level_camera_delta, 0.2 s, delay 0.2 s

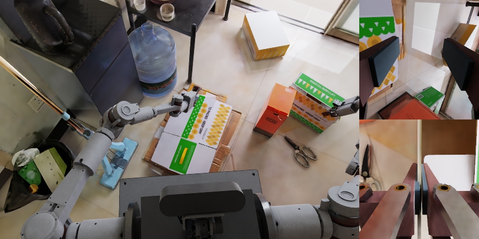R 741 1309 624, -26 94 21, 65 1 76, 2. L 82 1296 742, 38 63 68, 21 -77 60, 49. Camera 1503, -1 91 41, 100 1 0

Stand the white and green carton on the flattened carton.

R498497504501499499498 L497501500500499500501
